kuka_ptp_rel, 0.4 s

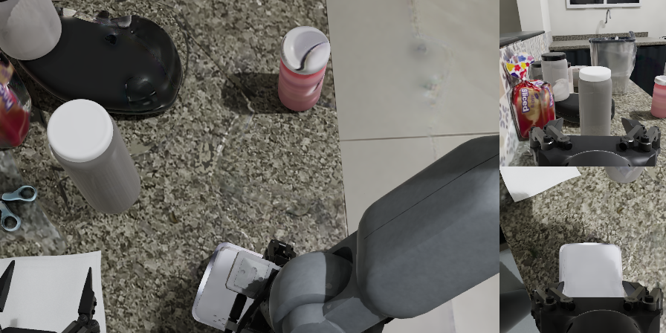R joints 33 69 -110 124 110 -20 41, 280 -14 62, 19 20 -96, 91 -40 10, 89. L joints 125 -76 -37 -135 -9 -2 1, 295 217 210, 95 -14 -28, -14 -99 -1, 89. Camera 113 -1 1072, 32 -2 -95, -5 -100 0

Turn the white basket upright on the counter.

R: PTP_REL {A1 0.64, A2 -0.68, A3 -0.30, A4 -0.99, A5 -0.64, A6 -0.64, A7 -2.50}
